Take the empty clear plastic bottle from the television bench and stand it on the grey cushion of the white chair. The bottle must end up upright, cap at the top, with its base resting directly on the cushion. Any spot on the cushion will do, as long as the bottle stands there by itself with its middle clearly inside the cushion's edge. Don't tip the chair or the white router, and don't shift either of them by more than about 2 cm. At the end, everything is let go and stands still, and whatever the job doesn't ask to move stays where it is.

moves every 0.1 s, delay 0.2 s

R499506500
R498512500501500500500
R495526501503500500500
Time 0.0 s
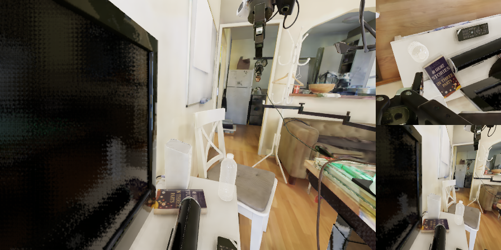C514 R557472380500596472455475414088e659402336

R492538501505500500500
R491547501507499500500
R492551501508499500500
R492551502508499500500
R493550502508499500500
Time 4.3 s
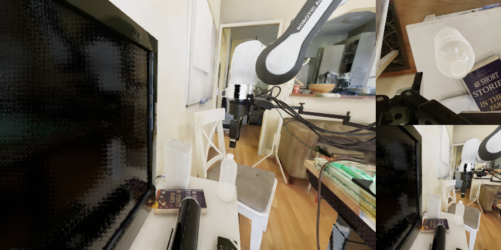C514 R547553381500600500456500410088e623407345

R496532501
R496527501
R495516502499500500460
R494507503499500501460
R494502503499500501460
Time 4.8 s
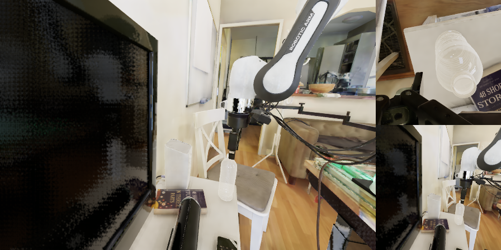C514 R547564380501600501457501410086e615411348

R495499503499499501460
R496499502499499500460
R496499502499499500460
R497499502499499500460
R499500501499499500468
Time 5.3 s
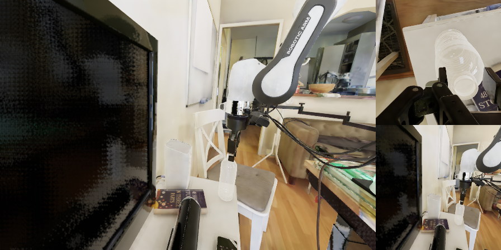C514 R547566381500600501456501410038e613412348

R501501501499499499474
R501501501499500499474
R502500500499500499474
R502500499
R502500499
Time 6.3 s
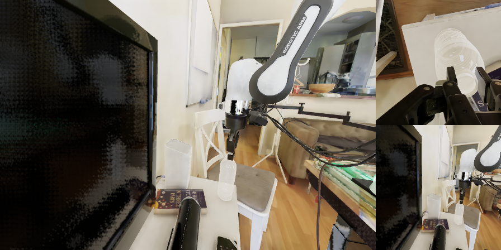C514 R546565381500600500457500410026e613412348

R500456500
R501461500
R502470501
R504482501
R506490501
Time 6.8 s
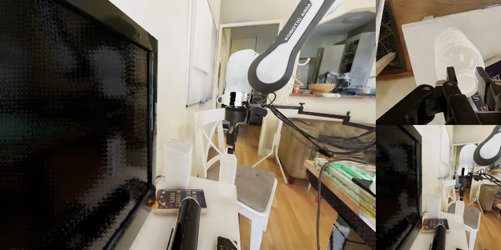C514 R545558381501600498457499410026e617410347

R507494501
R506494501
R506494501
R504494500
R502496499
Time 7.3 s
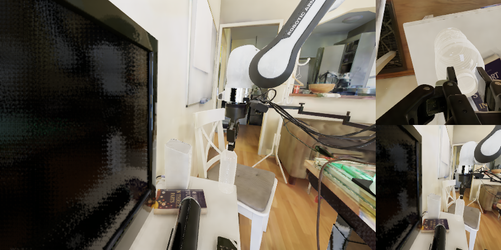C514 R545556381501600499457499410026e620408346

R501498498
hold
hold
R498502501
R498501501
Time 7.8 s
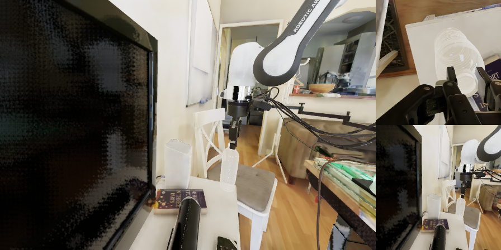C514 R546554381500600500457500410026e622407346

R498501501
R498501501
R498501501
R498501501
R498501501
R498501501
R498501501
R498501501
R498501501
R498501501
R498501501
R499502501
R499502501
R499502501
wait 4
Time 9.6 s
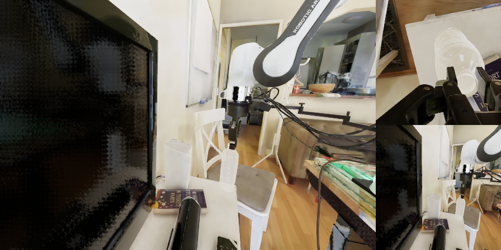C514 R546554381500600500457500410026e622408346

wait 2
R507499510
R514499519
R522499531
R529499538
R532499540
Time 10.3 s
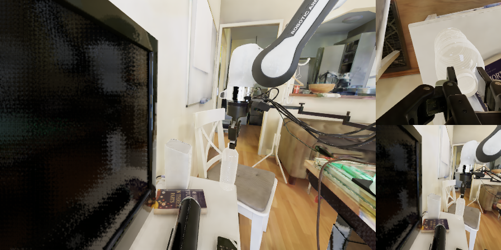C514 R547555384500600500456500410026e622408346

R533499539
R533499536
R533499535
R532499534
R532499534
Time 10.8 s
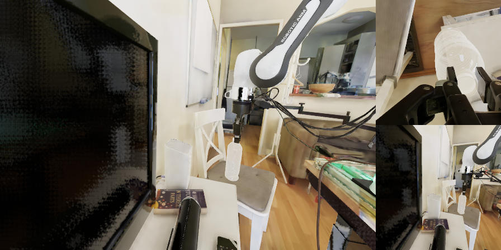C514 R557555400501600501455501411026e624408350

R530499534
R529499534
R528499535
R527500536
R526501537
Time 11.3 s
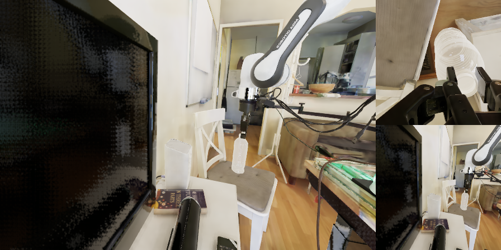C514 R569554415501600501456502410026e626408353

R526502538
R526502537
R526504537
R526506537497498501490
R526508536497498501490
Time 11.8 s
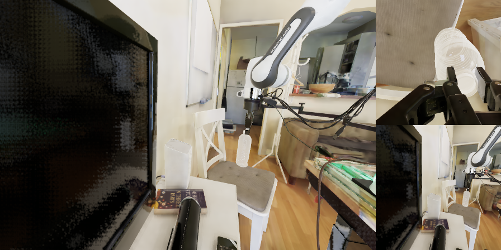C514 R580554430501600502456502410026e626409358

R526511536497499501490
R525515535497499500490
R524517535497499500490
R522522533497499501490
R520526532497498501490
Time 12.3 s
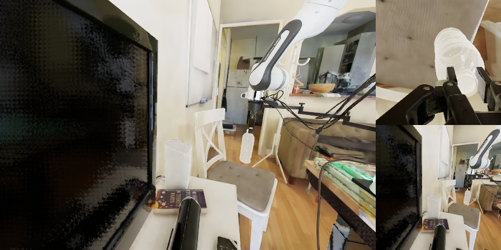C514 R591557445501600503456503410026e624413365

R519530531497498501490
R515535529497498502490
R511540526498499502490
R509543525498499503490
R506547521499499503490
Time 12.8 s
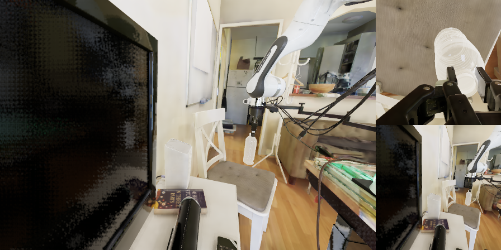C514 R601567457502600501456502410026e620420375

R503549518499499503490
R502550516500499503490
R499548513500499503490
R497543510500499503490
R495536508500499503490
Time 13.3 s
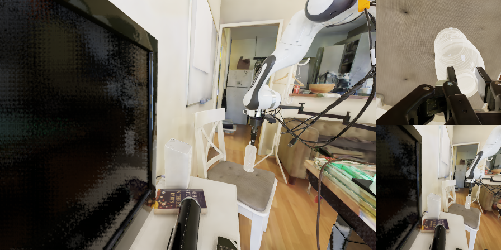C514 R605583463503600500456501410026e617432387

R494528507500500503490
R494522506500500504490
R494517505500500504490
R495511504500500504490
R495508504500500504490
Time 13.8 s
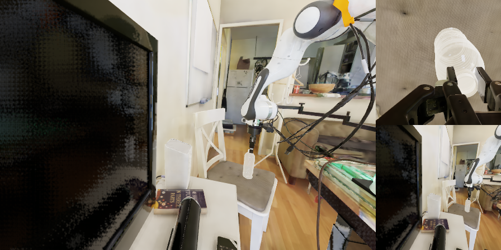C514 R606596464503600500457501410026e615441393

R495507503500500504490
R495508503500499504490
R495509502500499503490
R495510502500500503490
R495508502501500503490
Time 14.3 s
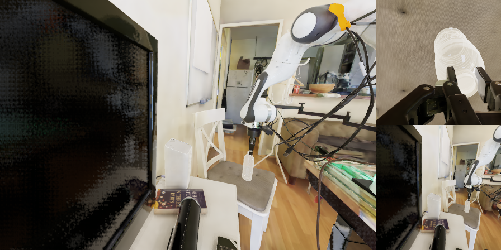C514 R606600465503600499457501410026e615444395

R495505502501500503490
R495502501500500504490
R495501501500500504490
R496501501500500504490
R496501501500500503490
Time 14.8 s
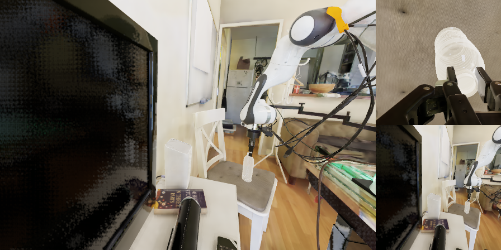C514 R605602465503600500457501410026e614446396

R496501501
R497501500
R497501499
hold
hold
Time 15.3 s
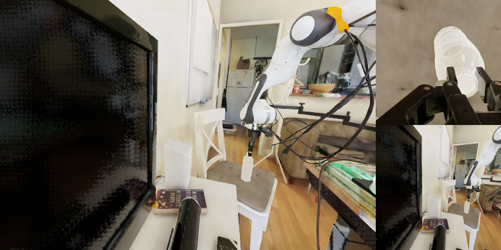C514 R605602465500600500457500410026e615446397

hold
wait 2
R501500500500500500536
R501500500500500500536
R501500500500500500536
R501499501500500500526
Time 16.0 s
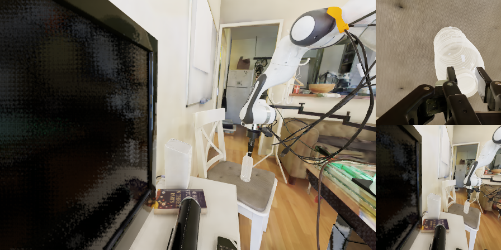C514 R604602465500600500457500410031e615446397

R500498502500500500516
R500497502500500500506
R500497501
R501498500
R501498500
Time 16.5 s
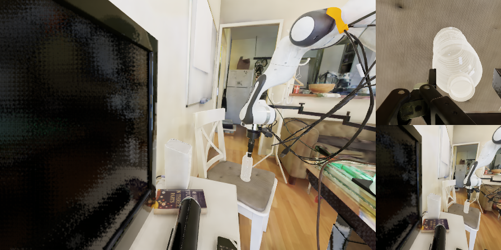C514 R604602465500600500457500410062e615446397

R501498499
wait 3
R501488499500500500526
R500478499500500500526
R500461499500500500522
R501447496499500500513
R502443491
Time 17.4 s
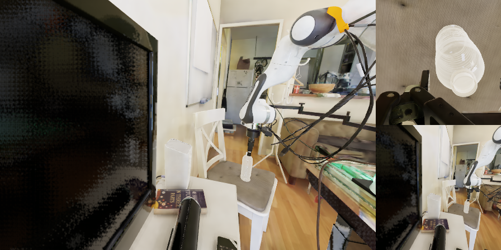C514 R604600467500600501457501410081e616445396

R502444488
R503460485
R504477485
R505490485498500497500
R506497486498500497500
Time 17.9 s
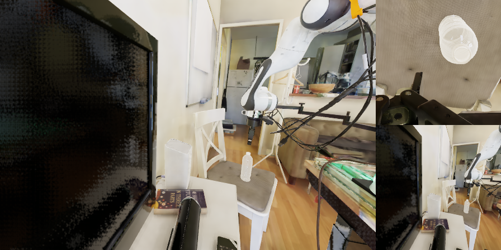C514 R603583469498600501457500410088e618435390

R505499488499501497500
R505498490499501497500
R503496493
R501496495
R500496497
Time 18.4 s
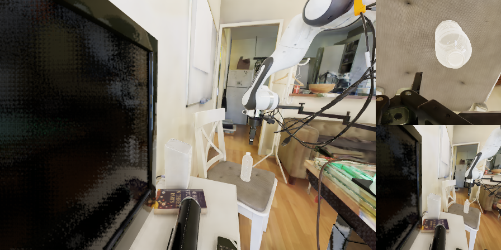C514 R604583466499600500457500410088e618433389

R500498499
hold
hold
hold
hold
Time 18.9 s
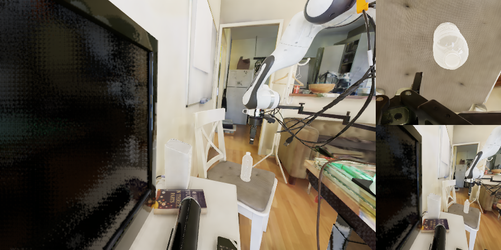C514 R604582465500600500457500410088e618432387

hold
hold
hold
hold
hold
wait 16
